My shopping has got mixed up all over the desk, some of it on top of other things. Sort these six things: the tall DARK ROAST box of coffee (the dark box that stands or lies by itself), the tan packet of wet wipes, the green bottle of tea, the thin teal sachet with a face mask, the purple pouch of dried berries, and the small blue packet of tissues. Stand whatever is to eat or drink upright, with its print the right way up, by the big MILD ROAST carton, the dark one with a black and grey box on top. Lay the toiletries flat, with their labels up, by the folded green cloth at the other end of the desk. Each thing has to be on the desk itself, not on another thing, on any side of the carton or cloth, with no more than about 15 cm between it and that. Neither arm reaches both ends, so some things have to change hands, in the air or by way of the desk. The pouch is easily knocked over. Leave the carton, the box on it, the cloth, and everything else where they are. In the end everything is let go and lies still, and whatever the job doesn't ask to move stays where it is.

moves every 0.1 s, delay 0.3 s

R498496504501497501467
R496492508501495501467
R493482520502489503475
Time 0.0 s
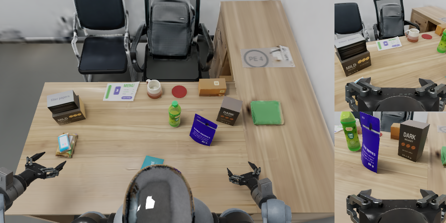C560 R579775337480559578596497527103e579727189 L383738335532558575592499462104e389706193

R489473528503483505493e558498534
R490466536504479505500e572493549
R488464539503476505500
R489462542503476506500
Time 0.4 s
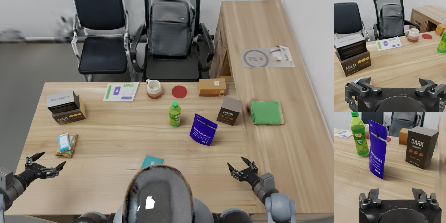C560 R575769342467556576592501539071e588728196 L383738335532558575592499462104e389706193

R489462542502477507500
R492469537501481506500e550467569
R494474532500484505500e540459562
R497485520499489503500
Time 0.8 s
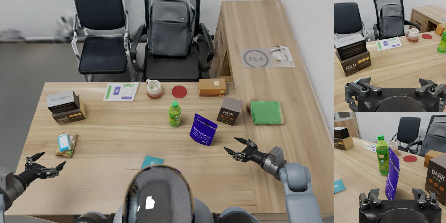C560 R568753357437548561572507569071e615724220 L383738335532558575592499462104e389706193

R501491514500494501500
R501497506
R501499503
hold
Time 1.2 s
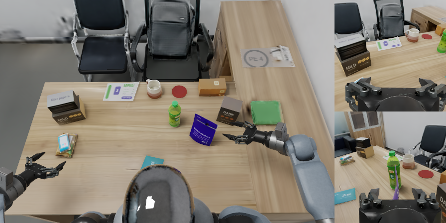C560 R564743368422543546555511583071e629712242 L383738335532558575592499462104e389706193

hold
hold
hold
R496505503
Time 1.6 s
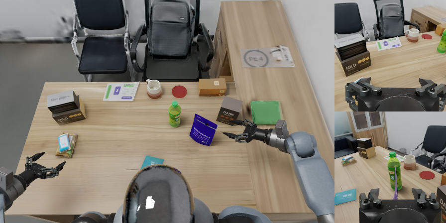C560 R564743369421542545554511583071e631710245 L383738335532558575592499462104e389706193

R492511505
R482522510
R475530514500501500500
R471535515
R469535515499501500500
R474528515
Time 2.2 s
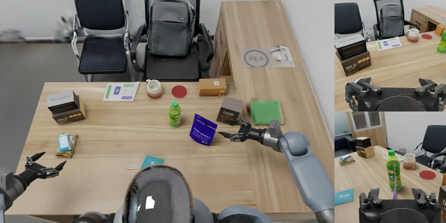C560 R559749373422542546555511583071e631709249 L383738335532558575592499462104e389706193

R477522512
R486514509
R491509505
R497504503
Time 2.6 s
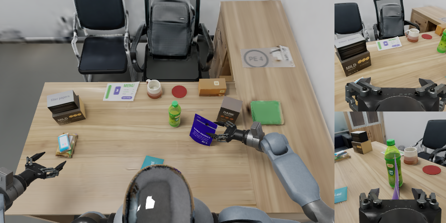C560 R548762378423543546556511582071e630716256 L383738335532558575592499462104e389706193

R499502501
hold
hold
hold
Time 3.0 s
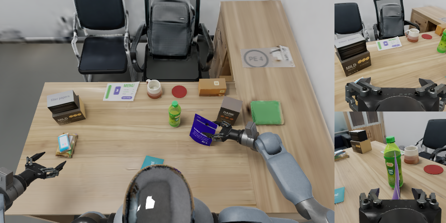C560 R545765380422543547556511582071e627722259 L383738335532558575592499462104e389706193

hold
R500500500500501500460
R500500500500501500460
R498500499500500500460
R499500500500500500460
R499499500500500500470
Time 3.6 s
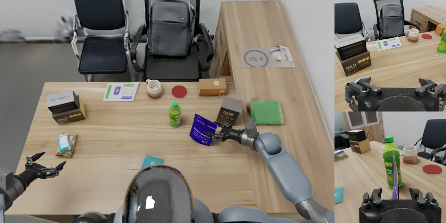C560 R545766380423543547556511582051e627722258 L383738335532558575592499462104e389706193

R500499500500500500486
hold
hold
hold
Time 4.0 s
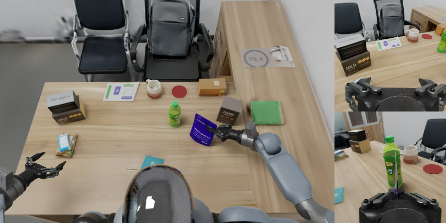C560 R545766380423543547556511582004e627722258 L383738335532558575592499462104e389706193

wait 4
R500494500
R500488500
R499473500
R499462499
R484457496
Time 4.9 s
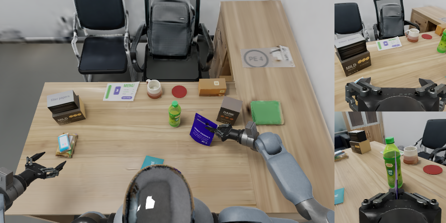C560 R545764380423543547556512582004e628721258 L383738335532558575592499462104e389706193

R469459492
R451472485501497500497
R445484484502497500497
R439494484e492518516
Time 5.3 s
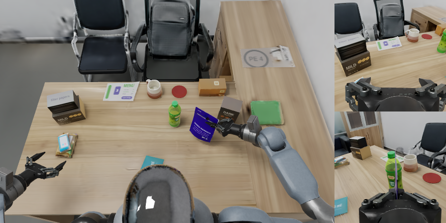C560 R541750380424543548557512581004e629717259 L383738335532558575592499462104e389706193

R438493487e490518523
R438494491500497501497
R437495495500497501497
R439496502
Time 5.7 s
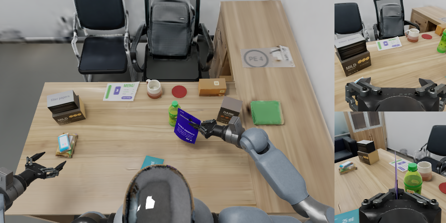C560 R520744375423543547556511582004e626723264 L383738335532558575592499462104e389706193

R439495504501498501497e477516548
R440497508e480503553
R443500512501498500497
R442502514
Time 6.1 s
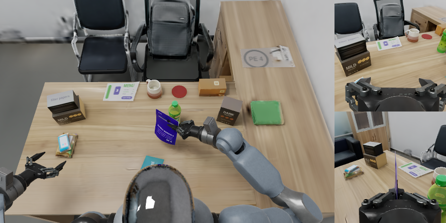C560 R495744374422543545555512583004e616736278 L383738335532558575592499462104e389706193

R444504517500498500497e465502551
R445505521e463499549
R447506525
R448508527500499499497
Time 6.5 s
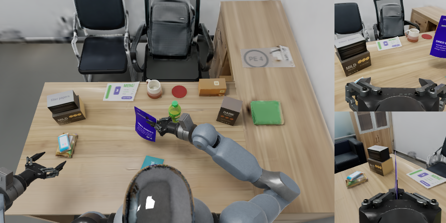C560 R472744378421542544553512584004e604739298 L383738335532558575592499462104e389706193

R450510530e458493538
R453511534499499500497e461486537
R454513536
R458517534
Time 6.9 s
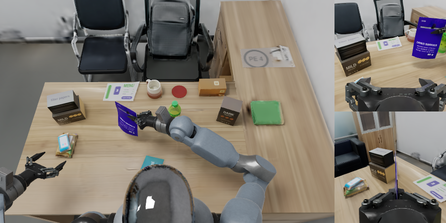C560 R449746387420542542551511585004e587740315 L383738335532558575592499462104e389706193

R461519531
R474526523500500499497e477485518
R484532516e487486513
R495533509
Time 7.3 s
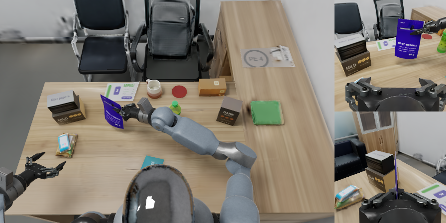C560 R430750400419542541550512586004e571736326 L383738335532558575592499462104e389706193

R497527503
R499517500
R499512499e501494504
R498504499e501492505
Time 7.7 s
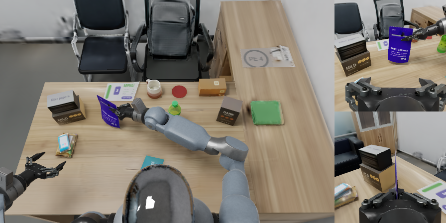C560 R424761405419542542550511586004e565733331 L383738335532558575592499462104e389706193

R501502502
R502500503
R501500502
hold
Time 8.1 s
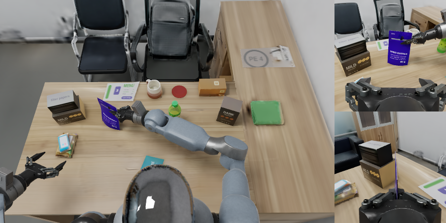C560 R424765405419542541550512586004e565732331 L383738335532558575592499462104e389706193

hold
hold
hold
hold
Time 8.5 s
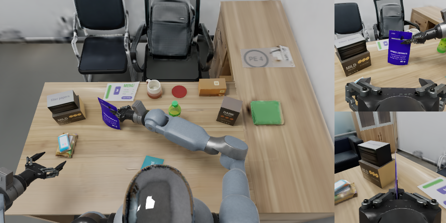C560 R424765405419542541550512586004e565732331 L383738335532558575592499462104e389706193

R500500500500499500540
R500500500500499500540
R500501500500500500540
R500502499500500500540
R500502499500500500540
R500501499500500500540
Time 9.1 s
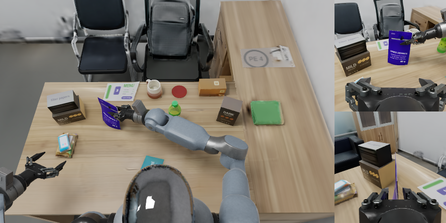C560 R424765405419542541550512586036e565732331 L383738335532558575592499462104e389706193

R500500499500500500534
R500500500500500500520
R500500500500500500509
hold
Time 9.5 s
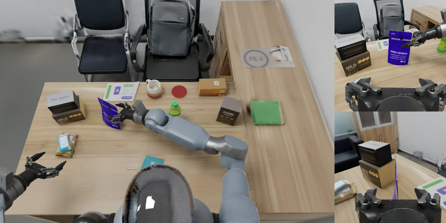C560 R424765405419542541550511586089e565732331 L383738335532558575592499462104e389706193

hold
hold
hold
hold
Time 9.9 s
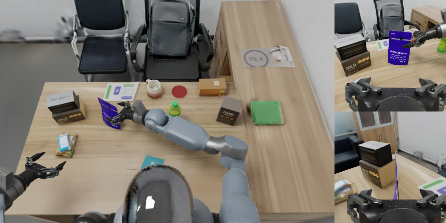C560 R424765405419542541550511586103e565732331 L383738335532558575592499462104e389706193

hold
R504495498
R509490496
R519476491
R526465486
R535454483e542477498
R541451480501499499500e547471496
R552459487501498496500
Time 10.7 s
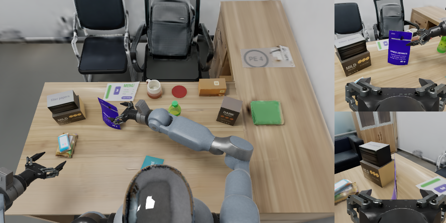C560 R430760403420543541550512586103e572730330 L383738335532558575592499462104e389706193

R556467491500496496500
R563478500499496495500
R564484504499497494500e544460484
R565488506499497493500e540458482
